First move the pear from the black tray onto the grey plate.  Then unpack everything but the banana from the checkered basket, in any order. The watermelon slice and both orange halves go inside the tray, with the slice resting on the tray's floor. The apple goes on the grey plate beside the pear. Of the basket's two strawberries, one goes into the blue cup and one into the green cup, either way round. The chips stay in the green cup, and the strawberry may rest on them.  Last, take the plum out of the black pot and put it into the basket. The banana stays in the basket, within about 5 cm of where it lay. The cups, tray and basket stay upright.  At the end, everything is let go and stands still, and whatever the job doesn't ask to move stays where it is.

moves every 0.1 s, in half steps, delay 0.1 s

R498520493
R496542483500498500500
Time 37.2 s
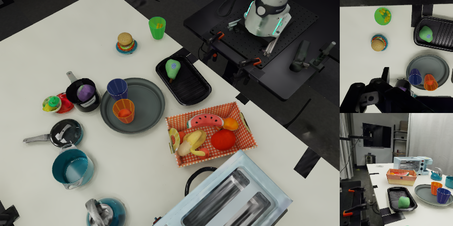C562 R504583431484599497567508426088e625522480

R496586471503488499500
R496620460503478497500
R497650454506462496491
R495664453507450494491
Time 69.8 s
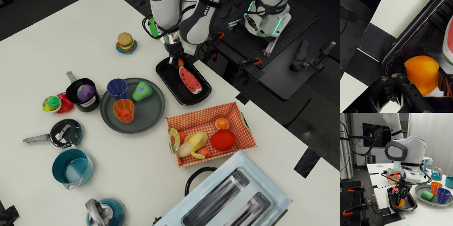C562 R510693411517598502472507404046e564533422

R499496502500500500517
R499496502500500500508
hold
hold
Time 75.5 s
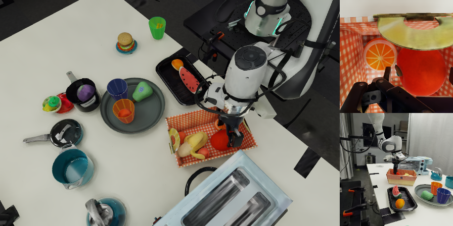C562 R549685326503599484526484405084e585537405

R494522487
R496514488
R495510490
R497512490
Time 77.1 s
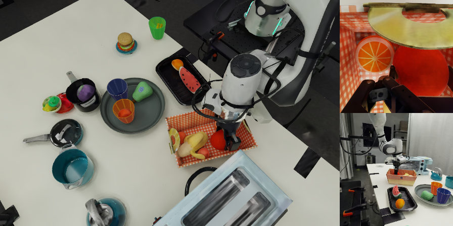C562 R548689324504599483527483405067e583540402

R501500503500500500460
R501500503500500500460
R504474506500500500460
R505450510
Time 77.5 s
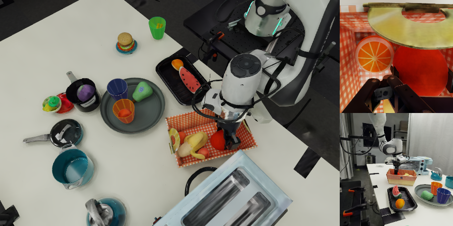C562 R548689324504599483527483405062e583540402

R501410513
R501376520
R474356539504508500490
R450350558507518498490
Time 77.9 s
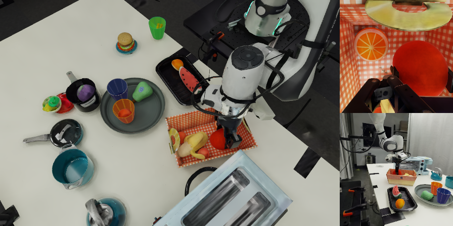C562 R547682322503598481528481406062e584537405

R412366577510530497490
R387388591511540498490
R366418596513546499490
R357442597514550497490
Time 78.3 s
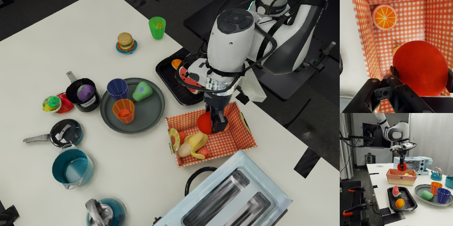C562 R534661328501598482518482403062e585528417

R348468591511550498490
R341482584511550498490
R341510577511550498490
R340536573511552498490
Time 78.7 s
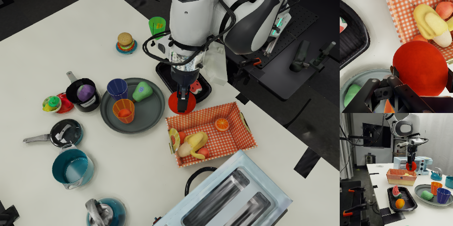C562 R508654343497599485491484402062e580527422

R356578560511548500490
R373610549511546500490
R408630526509536499490
R434638511506526500490
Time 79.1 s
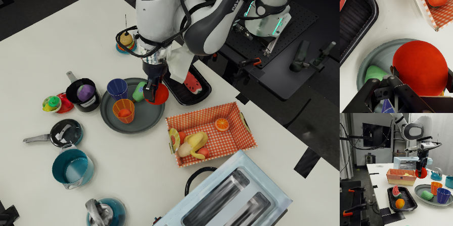C562 R487663355495599489469488406062e572533417

R462626494504516501490
R477610487502510501490
R486580486
R488554487
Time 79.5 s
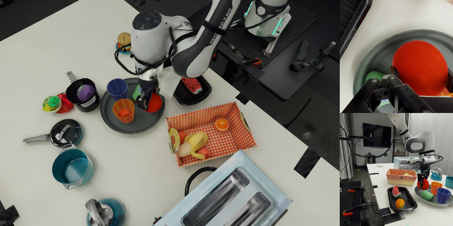C562 R483683357494599492462490408062e565543408

R489526489
R488508491
R490498492
R490496492
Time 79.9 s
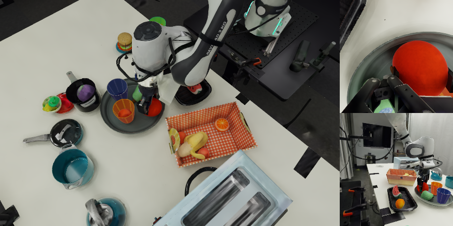C562 R482688356494600492461490409062e562547405

R492498493
R494498493
R495500496
hold
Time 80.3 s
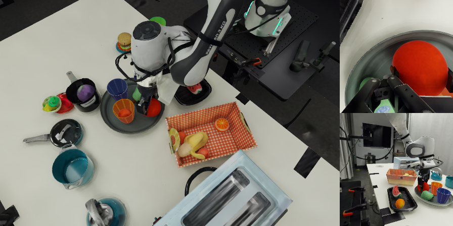C562 R481688355494599492461490409062e562547405

hold
hold
hold
hold
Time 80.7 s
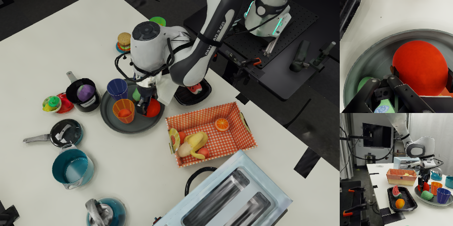C562 R481688355493599491461490409062e562548405

hold
R502498501500500500524
R502498501500500500524
R502498501500500500524
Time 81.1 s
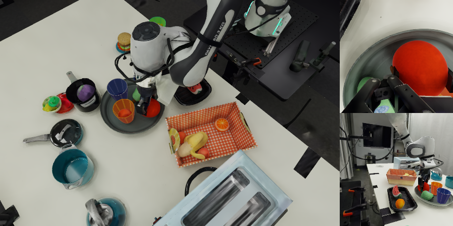C562 R481688355493599492461490409066e562548405

R502498501500500500517
R502498501500500500508
hold
hold
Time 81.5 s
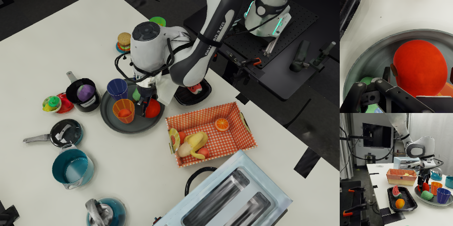C562 R481688355493599492461490409086e562548405

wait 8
R512474503502494501500
R522450504503488499500
R542422502505462498500
R564402501510438497500
R575402501510420495474
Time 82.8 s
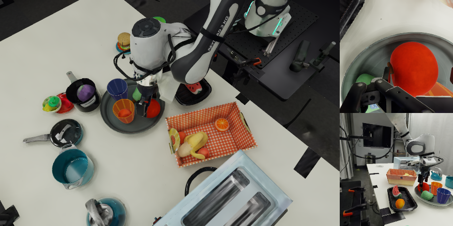C562 R483682353495599491471490405086e564544407

R581412502510410495474
R584430500509406493477
R582444500509402495487
R582456500507402494500
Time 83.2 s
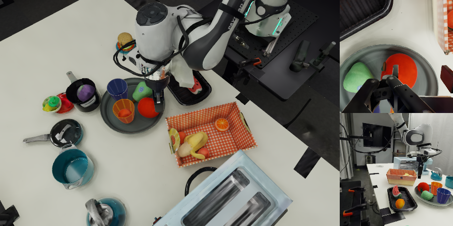C562 R494669350501600493515493401062e569536414

R580460499505402493500
R577464500503402493500
R575468499503402493500
R576472498501402492500
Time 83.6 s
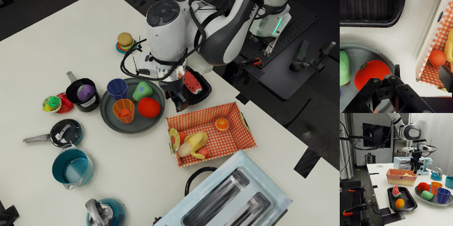C562 R505664347508600496556492417060e571532417

R576478498498402493500
R577486496497402492500
R576492498495404491500
R576500498493404491500
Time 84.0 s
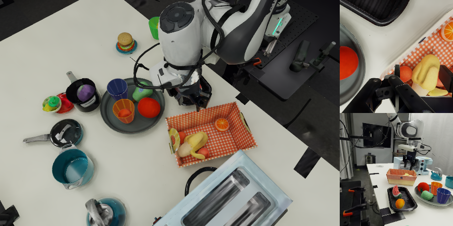C562 R520660342516599499591485461060e574530420

R574506497493404491500
R572518498491404490500
R569528499489404489500
R568554503489412489500
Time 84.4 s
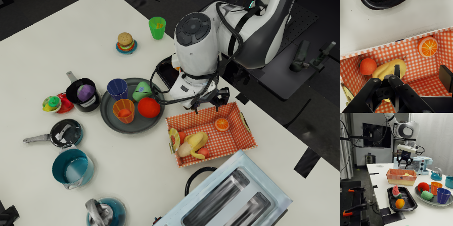C562 R533661339522597502597478510060e574530419

R565578504489418489500
R548588508492442493500
R529590507494464498500
R507566505496484500500
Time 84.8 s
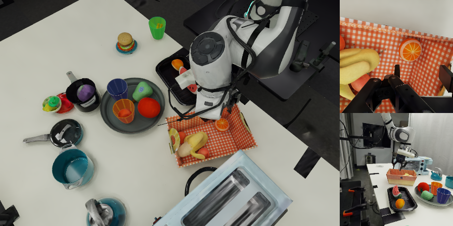C562 R545669339528596507584473547060e574532417

R494540504497492503500
R487520501
R485510500
R486508499
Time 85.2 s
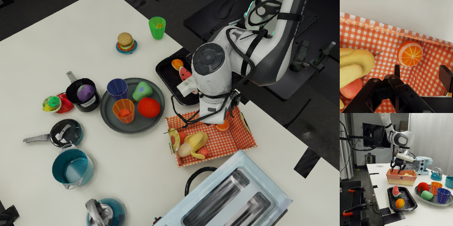C562 R547674340528596507581472552060e572534415

R487508499
R490508503
R492508503
R496508505
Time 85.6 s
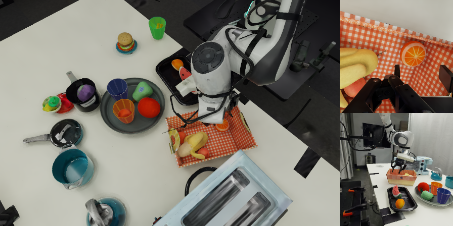C562 R545675339527596506581474552060e572534415

R497506501
hold
hold
hold
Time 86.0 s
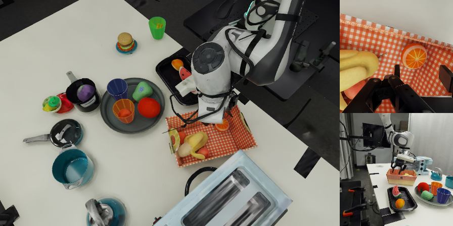C562 R545675340526596506581474553060e571534414

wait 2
R504520500
R509540499501502498500
R516564502
R522582504
R524582505
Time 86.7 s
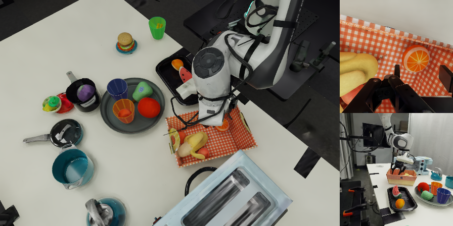C562 R546679340526596506581474553060e570536413

R522574504
R517554505
R514538503
R509518504
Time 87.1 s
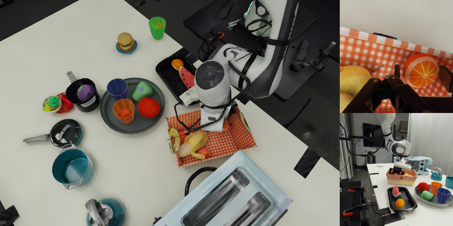C562 R549691341527596507581473552060e567541408

R506506502
R504500501
R504498501
R504498501
R504498501
R504498501
R504498501
R504496500
R503496499
